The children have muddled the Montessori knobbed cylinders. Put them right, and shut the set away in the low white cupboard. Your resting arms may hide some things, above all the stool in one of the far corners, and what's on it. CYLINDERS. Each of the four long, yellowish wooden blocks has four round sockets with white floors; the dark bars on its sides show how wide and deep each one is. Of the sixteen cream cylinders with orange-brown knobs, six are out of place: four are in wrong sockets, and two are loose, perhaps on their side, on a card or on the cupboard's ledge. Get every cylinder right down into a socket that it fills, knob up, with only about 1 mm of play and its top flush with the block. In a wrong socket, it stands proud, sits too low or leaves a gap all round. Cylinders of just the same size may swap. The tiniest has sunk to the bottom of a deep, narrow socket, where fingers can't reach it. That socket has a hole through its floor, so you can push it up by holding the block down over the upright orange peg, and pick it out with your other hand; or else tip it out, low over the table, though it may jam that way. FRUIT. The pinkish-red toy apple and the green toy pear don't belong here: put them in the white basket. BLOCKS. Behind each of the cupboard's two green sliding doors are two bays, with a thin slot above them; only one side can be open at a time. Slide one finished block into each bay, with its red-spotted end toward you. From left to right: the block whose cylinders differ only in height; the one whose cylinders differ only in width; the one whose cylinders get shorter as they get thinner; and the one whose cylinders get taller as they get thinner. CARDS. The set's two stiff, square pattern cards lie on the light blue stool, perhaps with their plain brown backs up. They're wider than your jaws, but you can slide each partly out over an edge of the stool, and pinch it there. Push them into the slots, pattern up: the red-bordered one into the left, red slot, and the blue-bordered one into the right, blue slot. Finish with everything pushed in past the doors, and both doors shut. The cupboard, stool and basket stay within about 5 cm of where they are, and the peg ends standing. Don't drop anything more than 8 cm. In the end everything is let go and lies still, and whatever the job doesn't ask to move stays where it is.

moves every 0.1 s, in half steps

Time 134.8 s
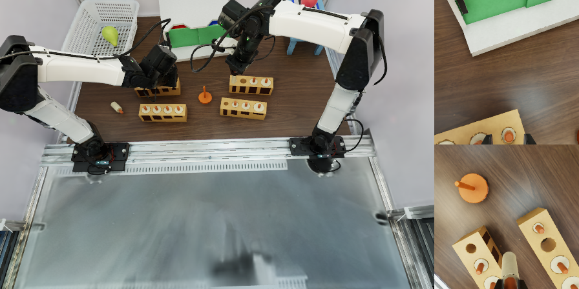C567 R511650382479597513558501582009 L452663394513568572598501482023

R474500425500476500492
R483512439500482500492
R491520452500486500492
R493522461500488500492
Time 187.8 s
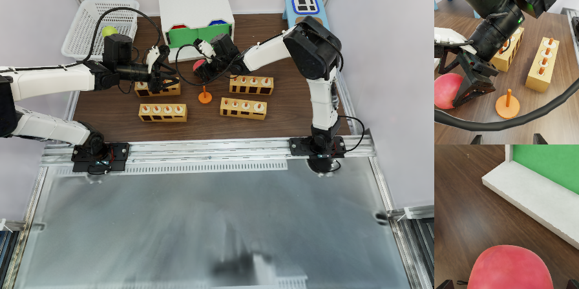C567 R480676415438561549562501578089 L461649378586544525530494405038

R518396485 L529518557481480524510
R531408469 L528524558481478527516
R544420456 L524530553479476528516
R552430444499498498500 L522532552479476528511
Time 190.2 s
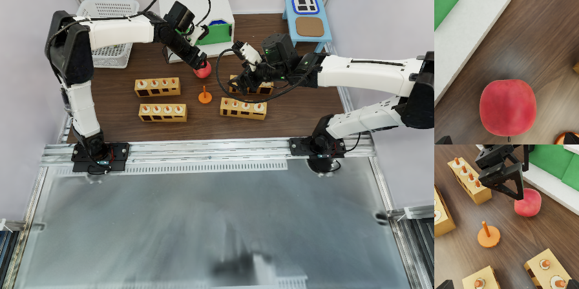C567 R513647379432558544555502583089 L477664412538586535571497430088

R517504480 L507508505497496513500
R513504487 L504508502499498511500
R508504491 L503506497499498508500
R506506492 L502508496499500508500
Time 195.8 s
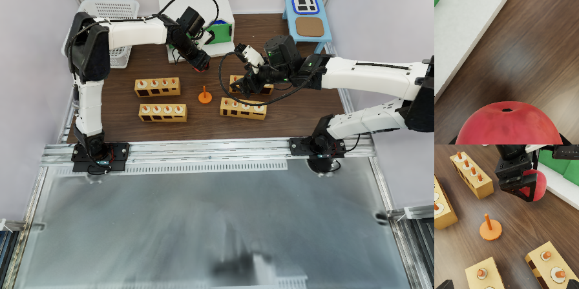C567 R514647376432560543554501584089 L480670415532588534572500431069

L505478503
L501498502
L499510498
L496514498
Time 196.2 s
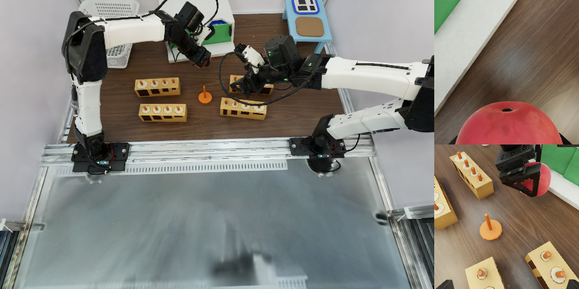C567 R514647376432560543554501584089 L481667416533587536572500431069

L499514498
L499512498
L499512498
L499512498
L499512498
L499512498
L499512498
L499510498
L499510498
L499510498
L499510498
L500510497
L500510497
L499508498
L499506498
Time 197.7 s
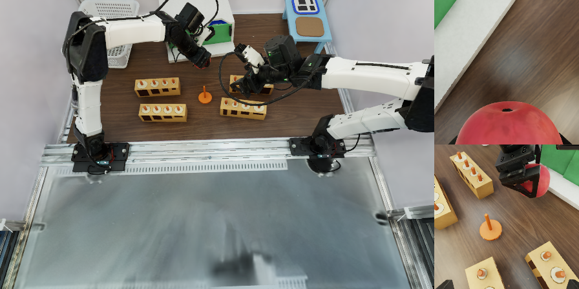C567 R514647376432560543554501584089 L481668416533588535572500431069

L500500500
L500496500
L500494500
L500494500
L500494500
L501494502
L501494502
L501494502
L501492502
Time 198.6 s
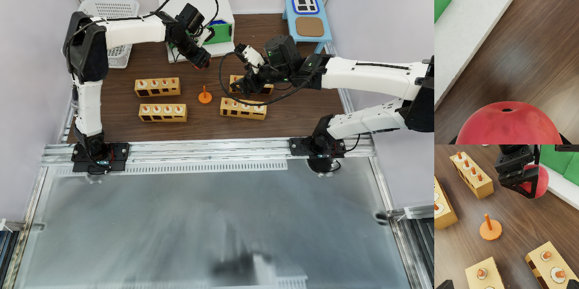C567 R514647376432560543554501584089 L480669415532588534572500431069

L503490503
L504488505
L505488503
L505490503
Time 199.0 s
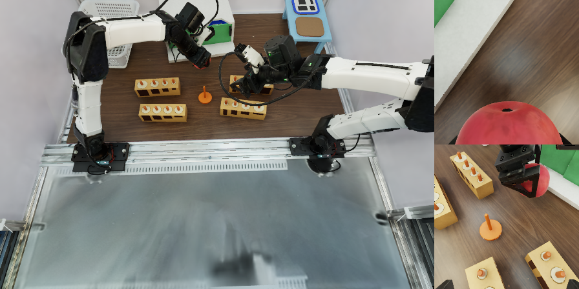C567 R514647376432560543554501584089 L481668416533588535572500431069

L501496502
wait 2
L474480506502494499490
L446458514500490500490
L413432521498482501490
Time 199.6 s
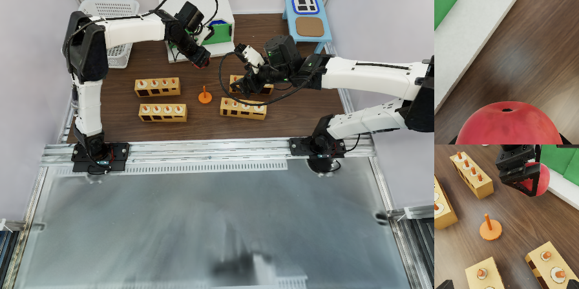C567 R514647376432560543554501584089 L479667416532589534573500432069

L383406528497476503490
L368382530500472503490
L368374527501472502490
L380394519501474502490
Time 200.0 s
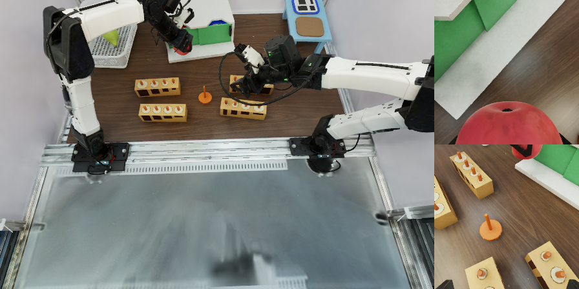C567 R514647376432560543554501584089 L463656422526589537581500442069

L390420512497476503490
L396440509495478504490
L424458503495484504490
L423462505497484503490
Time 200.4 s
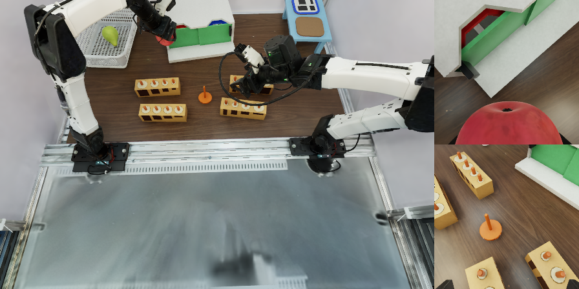C567 R514647376432560543554501584089 L447648426520591537588500452069

L419462506498482501490
L405458512501478502490
L421458509503482500490
L422458510504482499490
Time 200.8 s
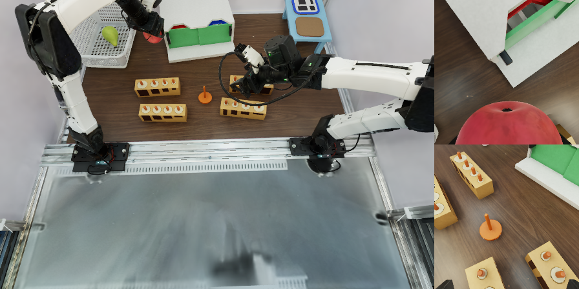C567 R514647376432560543554501584089 L437647429516592536592500460069

L422464510503482500490
L409468513503478500490
L421468512503480500490
L421470512503480500490
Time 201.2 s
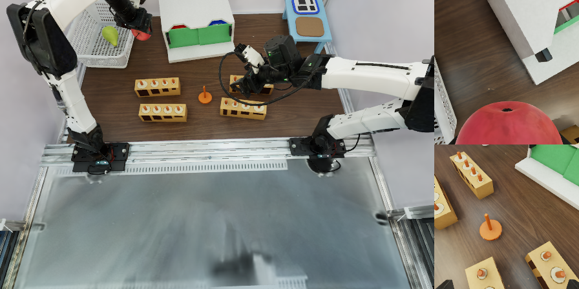C567 R514647376432560543554501584089 L424646432511593536596500470069

L422470510503480500490
L408472515503478500490
L422474510501480502490
L421478512501480502490
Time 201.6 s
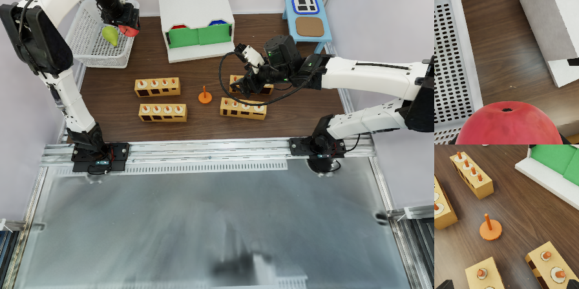C567 R514647376432560543554501584089 L412644435507593537598500481069

L424484512498482501490
L412492514497478503490
L424500512496482501490
L421510512494480502490
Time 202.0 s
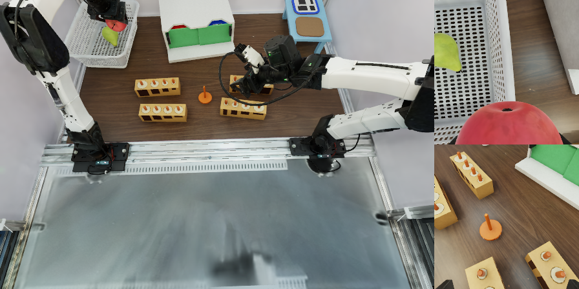C567 R514647376432560543554501584089 L401641438504592539600500491069

L424516512491482502490
L413514515491478502490
L427510512493482501490
L424512509493482501490
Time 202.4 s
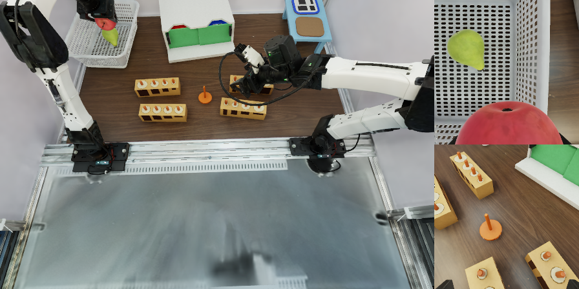C567 R514647376432560543554501584089 L389643441500593537600500500069

L423512507491482502490
L412512514491480502490
L425512510493482501490
L434536503490484501490
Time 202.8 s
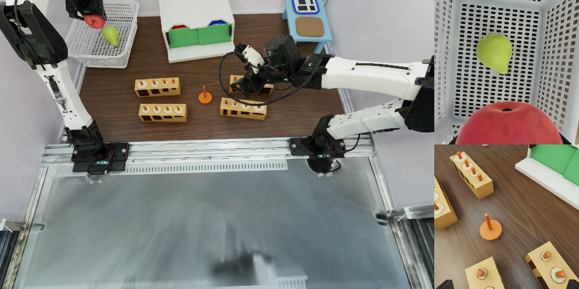C567 R514647376432560543554501584089 L378643444496593536600500510069

L446558498490488501490
L456558500493490501490
L466580500493492501490
L479598500496496501490
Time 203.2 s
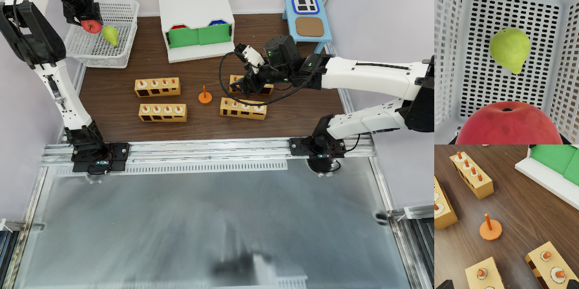C567 R514647376432560543554501584089 L373648444495594533599500514069

L490598501
L493594504
L491570511507498502490
L490560513508498504490
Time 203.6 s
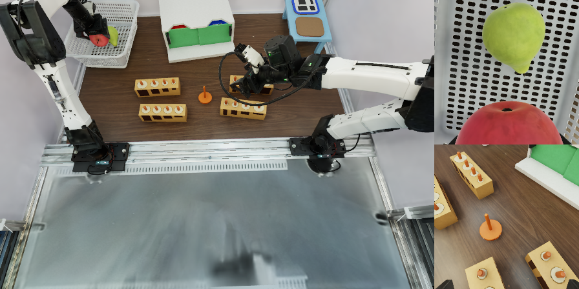C567 R514647376432560543554501584089 L373665443496595529599500514069

L491554508507498502490
L492538506
L491536502
L493534501
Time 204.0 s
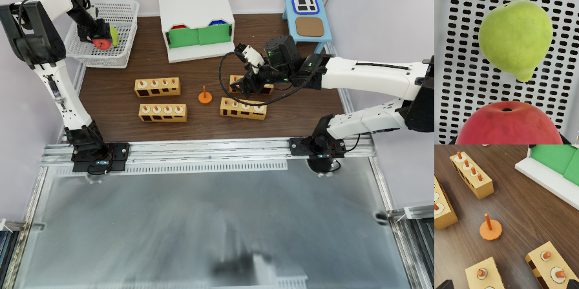C567 R514647376432560543554501584089 L372669444495595532599500514069

L492538496
L494540492
L494540492
L494540492
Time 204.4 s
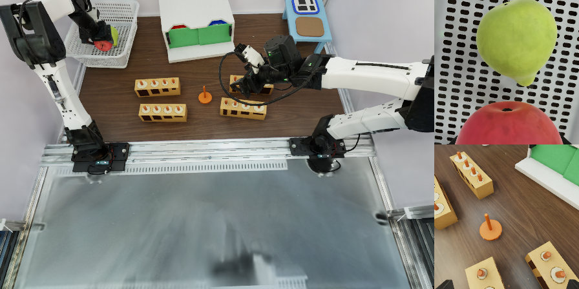C567 R514647376432560543554501584089 L372672445495594534599500514069

L494542492
L494542490
L493536488
L494530487
